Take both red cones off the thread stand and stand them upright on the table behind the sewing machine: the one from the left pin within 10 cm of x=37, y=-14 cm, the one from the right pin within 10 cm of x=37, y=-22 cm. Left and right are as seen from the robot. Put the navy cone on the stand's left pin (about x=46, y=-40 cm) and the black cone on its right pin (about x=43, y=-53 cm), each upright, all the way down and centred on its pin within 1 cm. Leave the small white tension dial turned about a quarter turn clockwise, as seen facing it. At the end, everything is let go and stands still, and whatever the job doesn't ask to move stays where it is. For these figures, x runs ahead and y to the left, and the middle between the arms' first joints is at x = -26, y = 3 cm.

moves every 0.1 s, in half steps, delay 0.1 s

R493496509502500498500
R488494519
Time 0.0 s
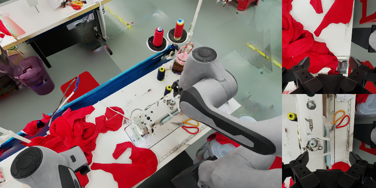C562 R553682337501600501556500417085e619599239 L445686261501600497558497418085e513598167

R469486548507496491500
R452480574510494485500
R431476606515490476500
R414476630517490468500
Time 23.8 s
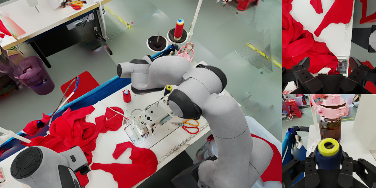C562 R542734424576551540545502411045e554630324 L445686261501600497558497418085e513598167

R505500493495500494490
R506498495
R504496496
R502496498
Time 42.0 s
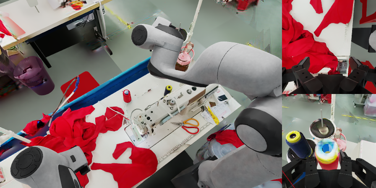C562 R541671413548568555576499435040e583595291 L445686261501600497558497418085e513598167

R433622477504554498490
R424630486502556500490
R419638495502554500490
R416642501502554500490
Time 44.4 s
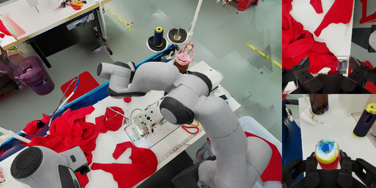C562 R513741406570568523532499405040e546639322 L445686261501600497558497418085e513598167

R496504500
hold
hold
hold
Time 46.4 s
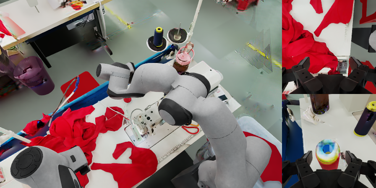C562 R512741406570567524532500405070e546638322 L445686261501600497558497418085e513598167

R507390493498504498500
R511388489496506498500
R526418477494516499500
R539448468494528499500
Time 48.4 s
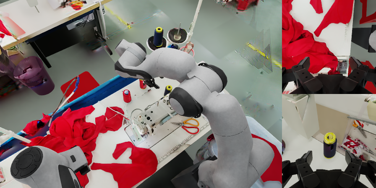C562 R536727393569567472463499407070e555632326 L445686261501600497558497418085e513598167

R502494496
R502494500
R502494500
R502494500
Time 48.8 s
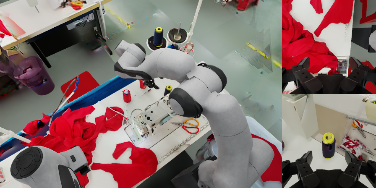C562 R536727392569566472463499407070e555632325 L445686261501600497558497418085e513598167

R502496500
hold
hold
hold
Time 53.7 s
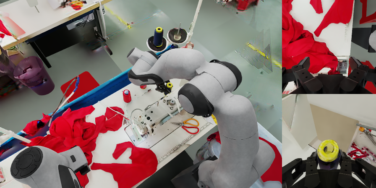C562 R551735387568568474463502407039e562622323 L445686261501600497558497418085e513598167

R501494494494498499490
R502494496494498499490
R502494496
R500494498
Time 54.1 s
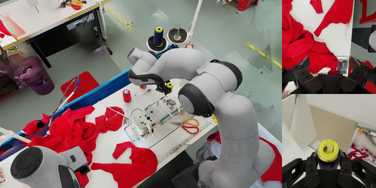C562 R552735386569568473463501407039e562622322 L445686261501600497558497418085e513598167

R498494500
R496496500
R496496502
R496498502
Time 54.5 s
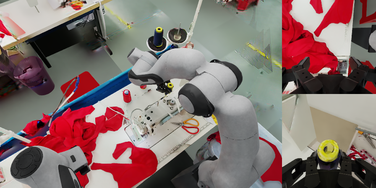C562 R552734386569567473464499407039e562622322 L445686261501600497558497418085e513598167

R494498503
R496498502
R496500502
hold
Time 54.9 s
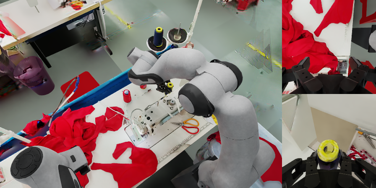C562 R552734386569567473464499407039e562622322 L445686261501600497558497418085e513598167

hold
R498504498
R498504498
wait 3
R500504500
R501492506500498500490
R502480514500494500490
R503448532500480500490
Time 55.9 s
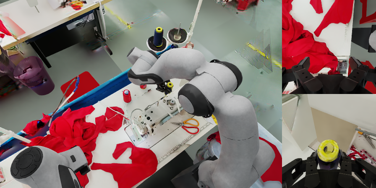C562 R552733387569567473465499406039e562622322 L445686261501600497558497418085e513598167

R507418547502468500490
R513392561504452498490
R515376563504442498490
R516378559504438500490
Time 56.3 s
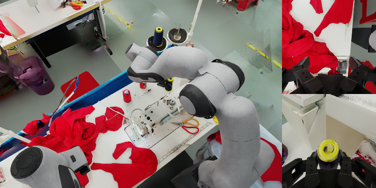C562 R552722395573567486483498402039e563618319 L445686261501600497558497418085e513598167

R518386550504434500490
R521400544504432500490
R522408538502432500490
R522414534502432500490
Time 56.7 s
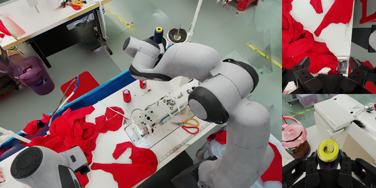C562 R553706405574567509514498401039e568610312 L445686261501600497558497418085e513598167

R520416534502432500490
R520416534504430502490
R520416532502430502490
R522416532502430502490
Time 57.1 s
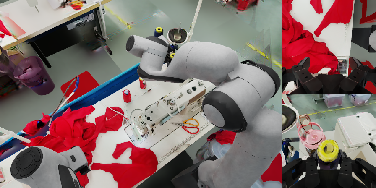C562 R553694413566567533545499411039e575602303 L445686261501600497558497418085e513598167

R521416530502432500490
R519418530502432500490
R517418528502432500490
R515418529502430500490
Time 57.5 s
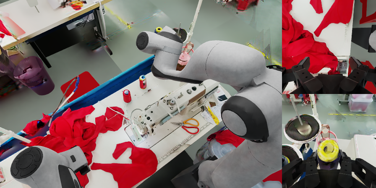C562 R555681421552568552572499430039e583596295 L445686261501600497558497418085e513598167

R513416529504430500490
R513414531504432500490
R511412531504432500490
R510408535504432498490
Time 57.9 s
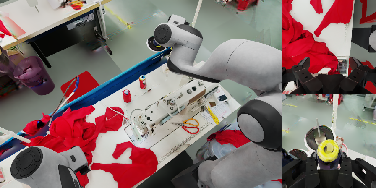C562 R557667430531568567591500458039e590593289 L445686261501600497558497418085e513598167

R506406538502434500490
R505398548500438500490
R505386560502442500490
R504390570504460500490
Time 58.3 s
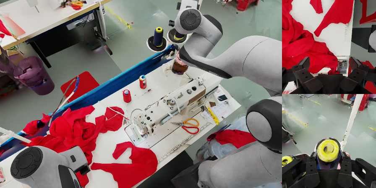C562 R560653438508569572599500489039e594592287 L445686261501600497558497418085e513598167

R502400576506476499490
R497436581506488499490
R495470585504494500490
R497504579
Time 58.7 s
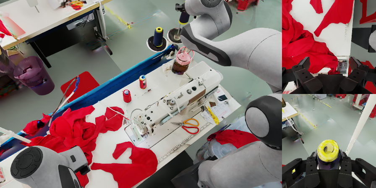C562 R561639447501568574600500499039e594593291 L445686261501600497558497418085e513598167

R500522574
R502530554
R500528538
R496524523
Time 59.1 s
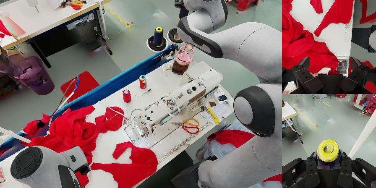C562 R562643454502569573600499498039e591595297 L445686261501600497558497418085e513598167

R496520515
R497522510
R499528506
R498544504
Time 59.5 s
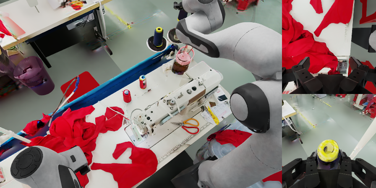C562 R562647456502569573600499499039e590597300 L445686261501600497558497418085e513598167

R498556502
R498576500
R498590500
R498594498
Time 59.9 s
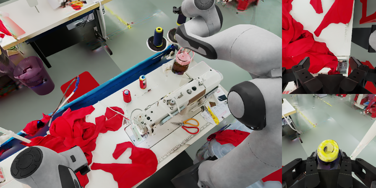C562 R562656456501569573600499500039e589598302 L445686261501600497558497418085e513598167

R496594496
R494578497
R491562495
R489548493
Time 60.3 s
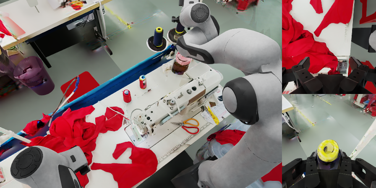C562 R563669457502568573600498499039e587600306 L445686261501600497558497418085e513598167

R489542491
R489538491
R489536491
R489526491
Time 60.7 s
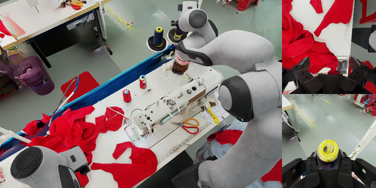C562 R563674457502568573600498499039e586601308 L445686261501600497558497418085e513598167

R489518491
R489510491
R489506491
R491506491
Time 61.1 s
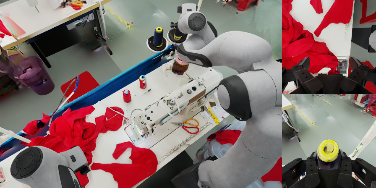C562 R562675457501567574600499499039e586601308 L445686261501600497558497418085e513598167

R495506492
R499502494
R502500496
R502500496
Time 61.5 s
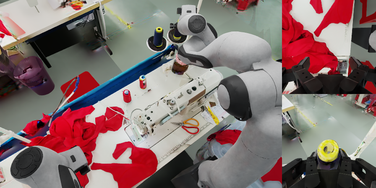C562 R561676457500567574600500500039e586601308 L445686261501600497558497418085e513598167

R502500496
R502500496
R502500496
R502500496
R502500496
R502500496
R502500496
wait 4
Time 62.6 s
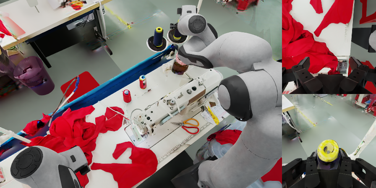C562 R562676456500567574600500500039e586601308 L445686261501600497558497418085e513598167

hold
hold
R500500502500500498531 L500502498496498504500
R500500502500500498531 L500506496491496509500
R500500502500500500531 L501512490478490523500
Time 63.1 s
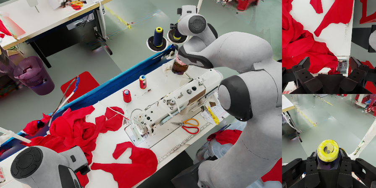C562 R562676456500567574600500500046e586601308 L445686261500600496558497418085e513598167

R500500502500502500524 L500520484467484534500
R500490496500502500512 L502528478455480545500
R499480490 L499534476447476552500
R499462476 L498536480446474560500
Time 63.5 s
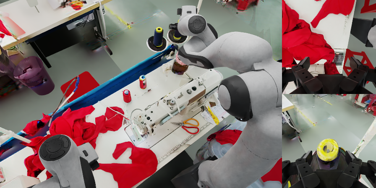C562 R562676456501567574600500499070e587600307 L447689258482596477565495424085e516597172

R498448462 L496538484447476564500
R498438442 L500534496455480569500
R498434426 L501530506464486572500
R499440420 L506522519476496577500
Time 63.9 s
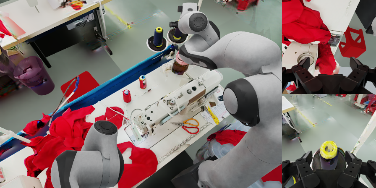C562 R561668451501567574600499499070e589597301 L448695254454575453574503432085e517595183

R501450419 L509518529487504580500
R503466435 L514514539499512579500
R503480451 L519514542507520578500
R501492474 L529516547516528573460
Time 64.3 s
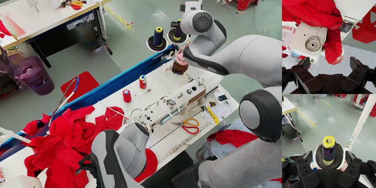C562 R561661441501567574600499499070e594594292 L450697258425547454563530428085e515594194

R499498488 L537520548524534570460
L548522551533540561460
L554526552540546552460
L562526556547552539473
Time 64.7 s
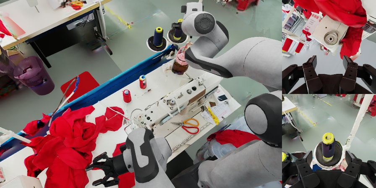C562 R562661439501567574600500499070e595593289 L457698265405521476531558425045e511593203

L566528555550556531485
L572528554551560521500
L578530554552562512500e387518621
L584536553553564502500
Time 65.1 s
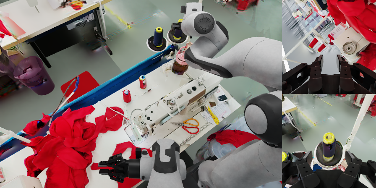C562 R561661439501567574600500499070e595593289 L467699274401505510498579439030e503593214

L592536550554564496500
L596536548553566486500e479520561
L596530546552566480500e504514536
L595522544550564474500
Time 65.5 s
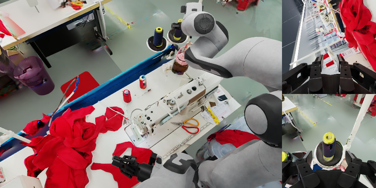C562 R561661439501567574600500499070e595593289 L481704281410502543486593466030e496595224

L593514544549564470500
L593516542546564465500e533492468
L595514540546566461500e528494477
L591510536544564463500
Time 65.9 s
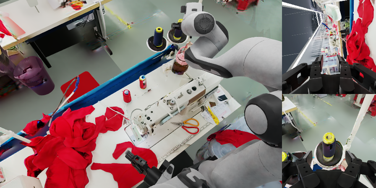C562 R561661439501567574600500499070e595593289 L495706288428502570496600493030e498596224

L584506535542560465500
L570508529535552468500
L561510521529542473500e496522553
L546514513520530478500
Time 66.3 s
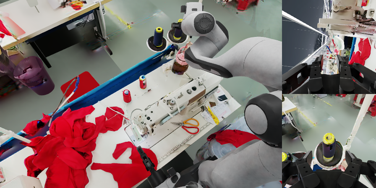C562 R561661439501567574600500499070e595593289 L506706294451495587512599512030e499597226

L535516506512522483500
L522514502507514489500
L514510500505508493500
L508508499504506496500
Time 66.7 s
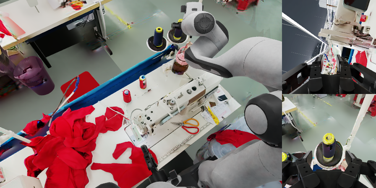C562 R561661439501567574600500499070e595593289 L510707295457493590518597516030e499598229

L508508499502504496500
L506508499502504496500
L506506499502504496500
L506506499
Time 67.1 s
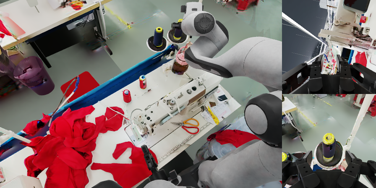C562 R561661439501567574600500499070e595593289 L510707295458493591519597516030e499599231

L504506498
L502504498
hold
hold
